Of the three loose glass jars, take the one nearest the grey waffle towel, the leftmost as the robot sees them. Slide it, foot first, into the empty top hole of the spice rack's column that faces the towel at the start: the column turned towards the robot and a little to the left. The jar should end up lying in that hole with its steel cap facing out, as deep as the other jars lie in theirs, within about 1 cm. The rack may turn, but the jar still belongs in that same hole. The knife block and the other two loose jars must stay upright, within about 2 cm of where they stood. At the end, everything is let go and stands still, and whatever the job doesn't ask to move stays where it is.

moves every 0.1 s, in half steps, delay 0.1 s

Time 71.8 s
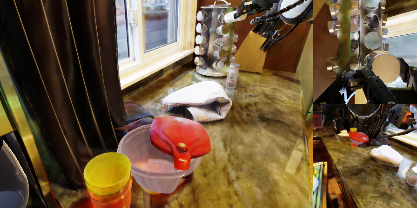C528 R586520471467550580407500462044e643450329

R489500539
R487500538
R489500533
R492502527
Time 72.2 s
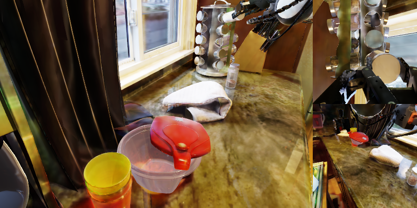C528 R585520474468550581407501462044e642450331

R492502523
R493500521
R493500519
R493500519
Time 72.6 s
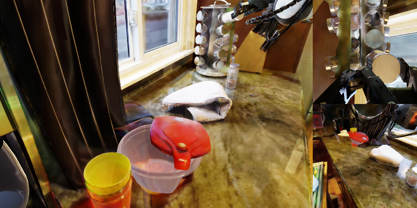C528 R585520475468550581407501463044e641451332

R492502516
R492502512
R495502506
hold
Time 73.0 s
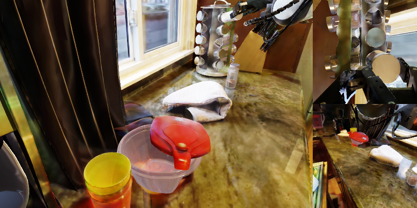C528 R584520477468549581407501463044e640451334

hold
R502498496
R500498496
R500498496
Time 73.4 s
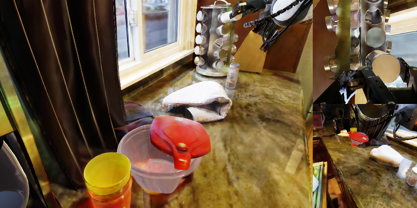C528 R584520477467549581407500463044e640451335

R502498496
R502498496
R502498496
R502498496
R502498496
R500496500
R500496504502500501490
R498496508
R498498510
R496498514
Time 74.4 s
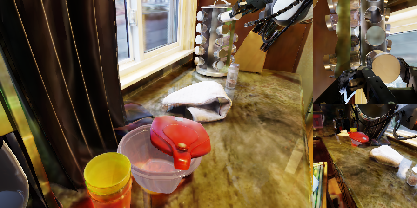C528 R584519477467548581407500463044e640451334

R494500517
R493502519
R493506521
R493506525
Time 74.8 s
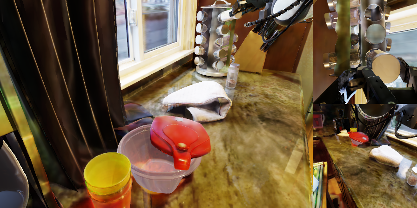C528 R584519478467548581407500462044e640451335

R493508525
R492508527502502501490
R491510529
R491510524
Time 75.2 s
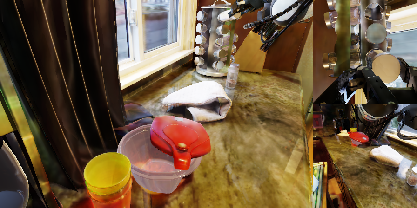C528 R583519480467548581407500463044e639451336

R493508521
R492506516
R494506513
R494506513
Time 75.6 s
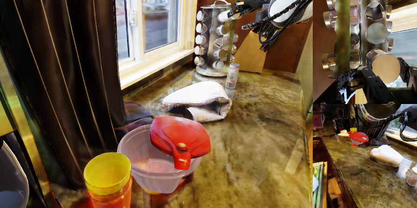C528 R583519481467547582407500463044e639452338

R495506511
R495506511
R497504507
R499502506
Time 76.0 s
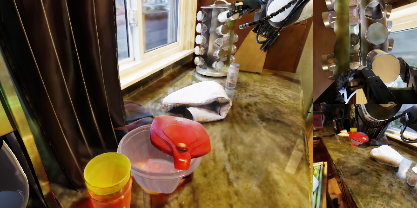C528 R582520482467547582407499463044e638452339

hold
hold
R503500499
R503500497
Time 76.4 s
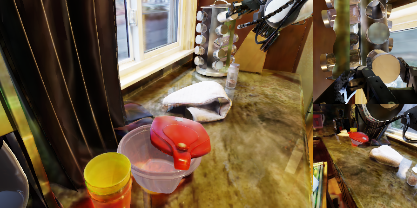C528 R582520483467547582407500463044e637452340

R503500497
R503500497
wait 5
R494506508504502500490
R486510520506506501490
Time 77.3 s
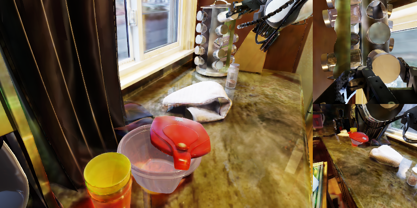C528 R582520483468547582407500464044e637452340

R480514533506506501490
R476514542504504500490
R478512547
R482510538
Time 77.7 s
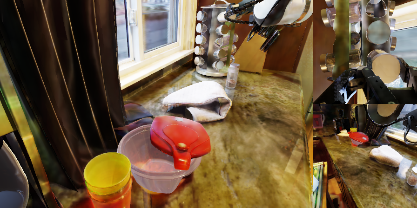C528 R580521486470545584406500466044e634453343

R484510535
R486508531
R486508531
R486508531
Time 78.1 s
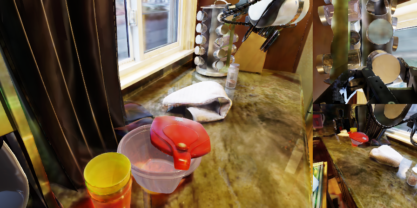C528 R579522489470545584406501466044e632455346

R486508531
R486508531
R488506525
R491506520
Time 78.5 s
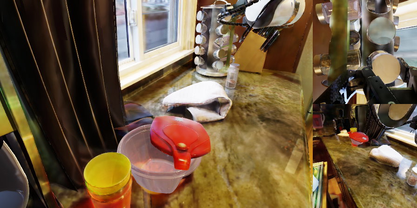C528 R578522492470544585406501466044e631456348

R493504515
R493504510
R493504510
R491504509
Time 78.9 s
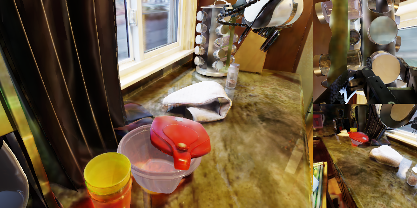C528 R578523493470544585406502466044e630456349

R492504507
R495502506
R497502503
hold
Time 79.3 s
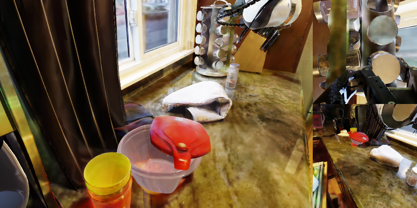C528 R577523494470544585406501466044e630456350

hold
hold
hold
hold
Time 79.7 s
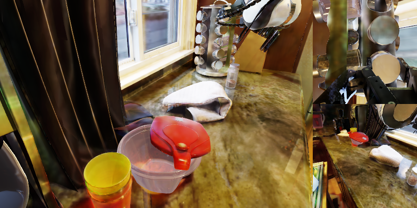C528 R577523494470544585406501466044e630457350

R503502499500500500518
R503502499500500500518
R503502499500500500518
R501502498500500500512
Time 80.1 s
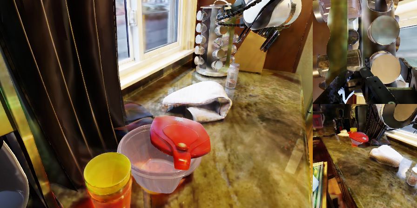C528 R577523494470544585406501466058e630457350

hold
hold
hold
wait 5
R504496482500500500527
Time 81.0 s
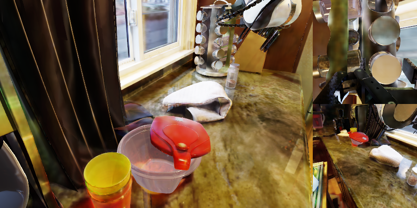C528 R577523494470544585406501466061e630456350

R510494469500500500527
R515486452500500500524
R520478443500500500516
R523472440502502501507
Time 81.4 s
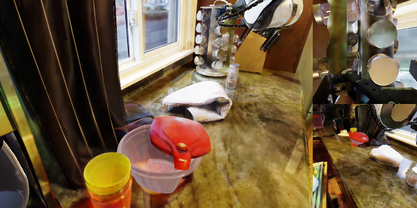C528 R577523491470545584406500466088e631456348

R523472445
R523474451
R521478459
R520482465
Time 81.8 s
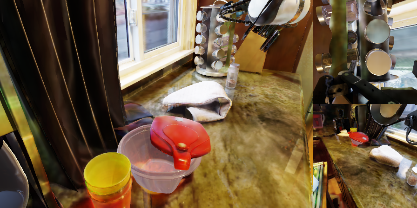C528 R579520485470544584406499467088e634453343

R519484469
R518486471
R515484472
R514486475
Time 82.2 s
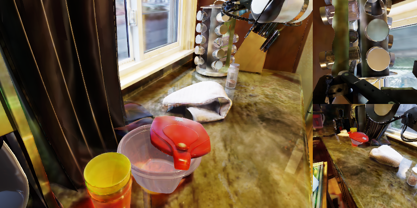C528 R580519483470544584406499467088e635452340

R511488481
R509492484
R509494486
R508494488
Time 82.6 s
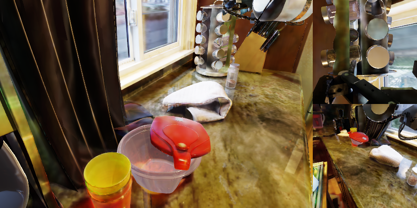C528 R581518481470544585406499467088e636452338

R507494490
R504494491
R503494493
R503498495
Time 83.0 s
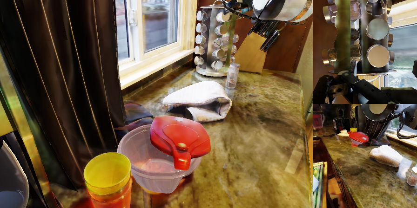C528 R582517480470544585406500467088e636452337

hold
hold
hold
hold
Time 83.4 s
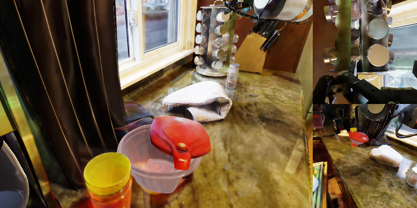C528 R582517480470544585406501467088e637452336

hold
hold
hold
hold
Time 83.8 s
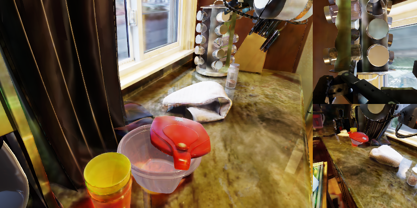C528 R582517480470544585406501467088e637452336

hold
hold
hold
hold
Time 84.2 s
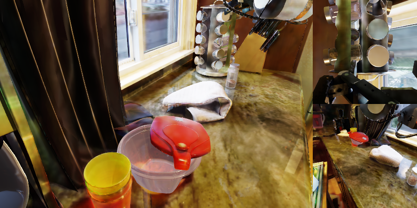C528 R582517480470544585406501467088e637452336

hold
hold
hold
hold
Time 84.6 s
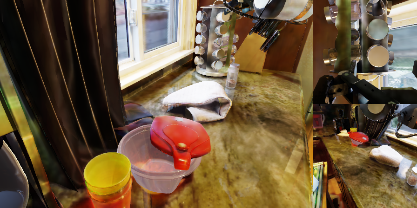C528 R582517480470544585406501467088e637452336

done
